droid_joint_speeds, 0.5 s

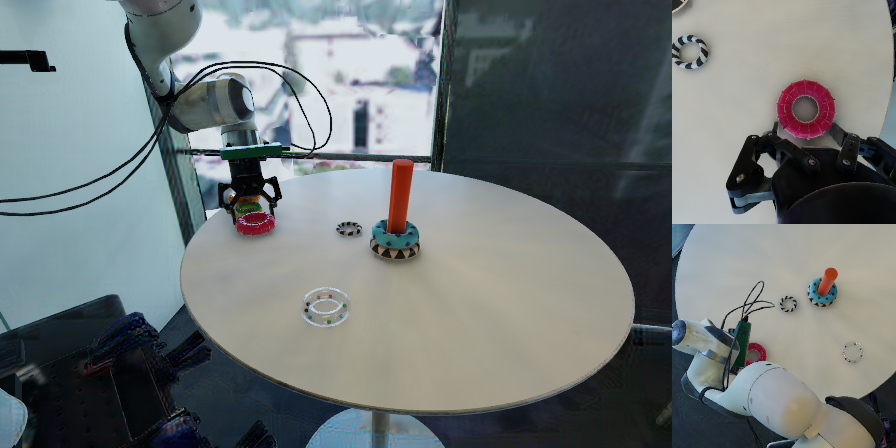R joints 22 46 16 -92 -27 115 -21, 516 300 3, -14 -37 -92, -95 31 2, 88. Camera 190 -439 394, 55 70 -46, 78 -63 -2

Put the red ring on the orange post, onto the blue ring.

[0.00, 0.00, 0.00, -0.01, 0.00, 0.01, 0.00, 0.01]
